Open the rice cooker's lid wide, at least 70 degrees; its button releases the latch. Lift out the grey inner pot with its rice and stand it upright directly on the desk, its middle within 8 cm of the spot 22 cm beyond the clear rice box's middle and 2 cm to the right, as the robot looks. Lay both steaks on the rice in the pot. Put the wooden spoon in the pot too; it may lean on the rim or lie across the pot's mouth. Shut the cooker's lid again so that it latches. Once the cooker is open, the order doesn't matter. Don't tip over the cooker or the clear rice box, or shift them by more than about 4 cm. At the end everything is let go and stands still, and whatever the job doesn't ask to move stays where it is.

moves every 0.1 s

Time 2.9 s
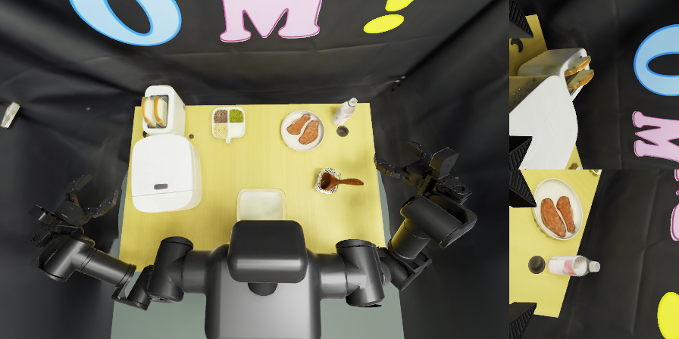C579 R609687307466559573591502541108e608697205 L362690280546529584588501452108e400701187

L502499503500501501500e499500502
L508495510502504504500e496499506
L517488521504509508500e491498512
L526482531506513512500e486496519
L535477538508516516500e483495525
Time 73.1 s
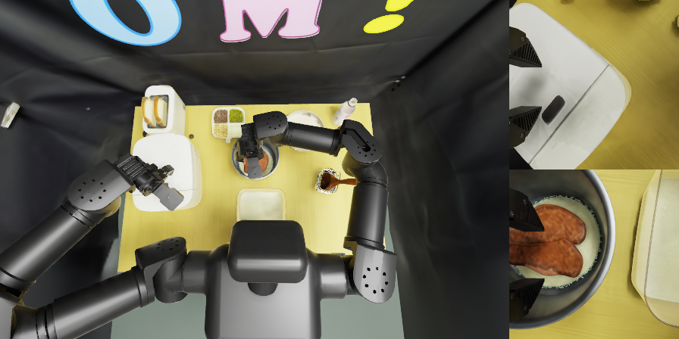C579 R489732307500600500401500487060e570650286 L413687278482597518430500429049e384595201

R501486501
R501486500
R502487501
R501487501500500500495
R501486501500500500495
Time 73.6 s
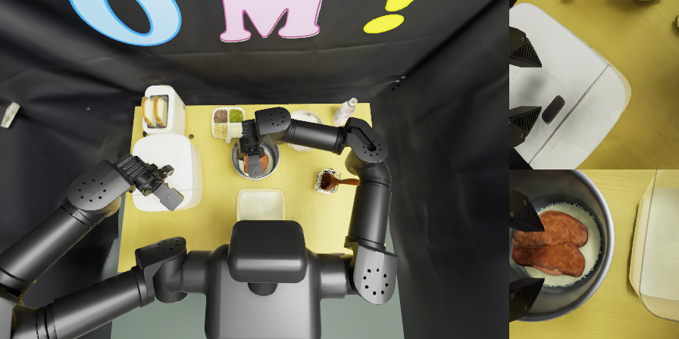C579 R489725307500600500401500487058e571647286 L413687278482597518430500429049e384595201

R500486500e501485501
R501486500e501484501
R501487502
R501488501
R500493500
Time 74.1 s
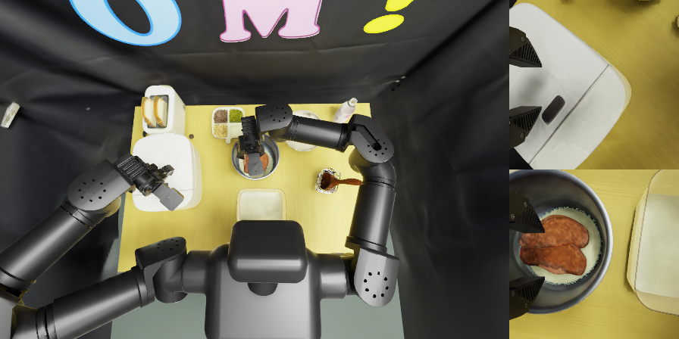C579 R489719307500600500401500487056e571642286 L413687278482597518430500429049e384595201

R500497500
hold
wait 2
R500499500499501501500e502501500
R501496500497505503500e508502498
R503493500495510506500e518504496
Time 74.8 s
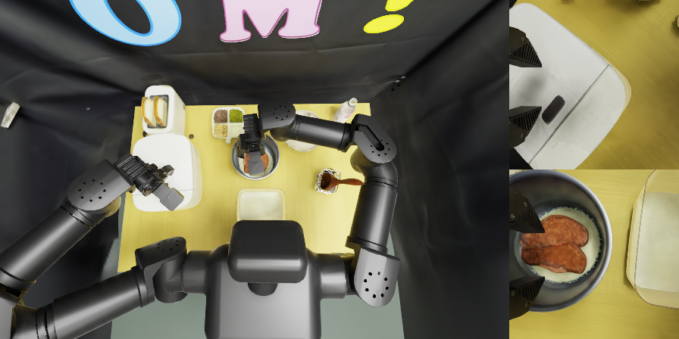C579 R490717307497600498400497492056e574642285 L413687278482597518430500429049e384595201

R506489500493515509500e528506493
R509484501492519512500e536507489
R513480503491523513500e543508485
R520476506490527514500e547508479
R527474508489529514500e551508473
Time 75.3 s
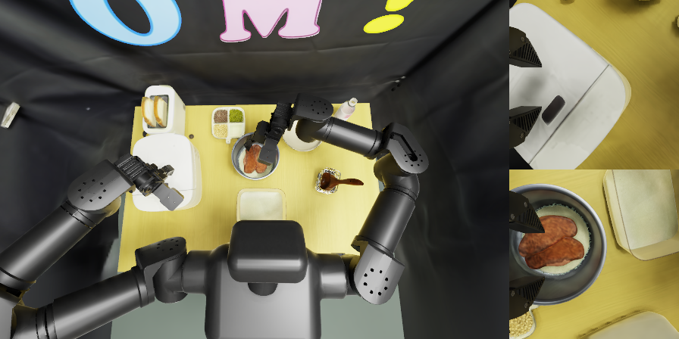C579 R497707309473595488409478535056e594645278 L413687278482597518430500429049e384595201

R537473510489531513500e553507467
R544474510490533512500e553505460
R553476508490534510500e552502453
R560479503491534508500e549498447
R566483498491534505500e544494442
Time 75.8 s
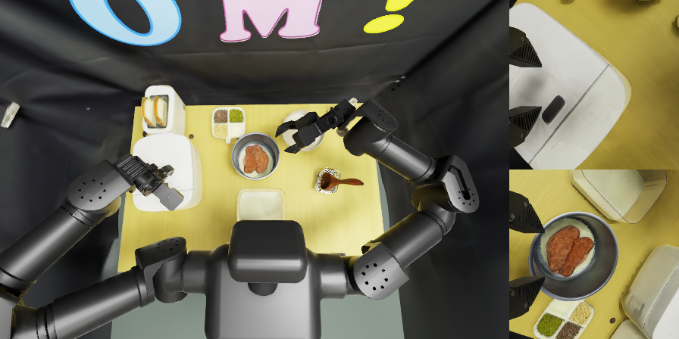C579 R523694313450586495451476584056e619645255 L413687278482597518430500429049e384595201

R570488491491533501500e538490439
R571493485492532498500e531486437
R571497477493531496500e524483436
R569500469493529493500e518480437
R566503463492527491500e510478441
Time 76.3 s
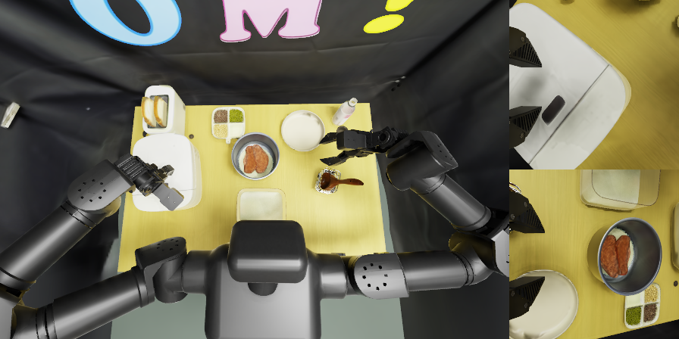C579 R559692301457590509504492600056e633637224 L413687278482597518430500429049e384595201

R560503461493525490500e504476445
R555505458493522488500e499474451
R548506457493519488500e496476457
R541504461494516489500e494480464
R533503467495512491500e493483472
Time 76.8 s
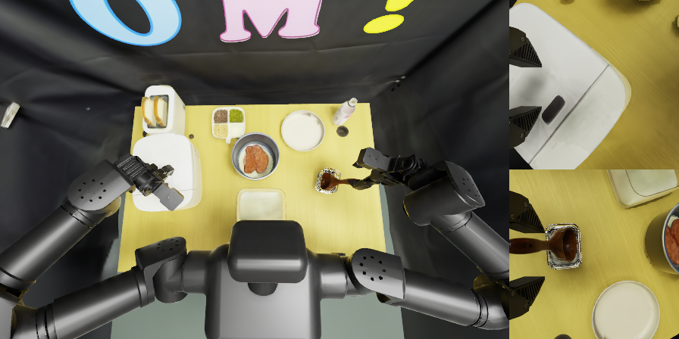C579 R583694283477597510537499593056e633627203 L413687278482597518430500429049e384595201

R523502475496509493500e494487480
R514502485498505496500e496492489
R505501495e498497495
hold
hold
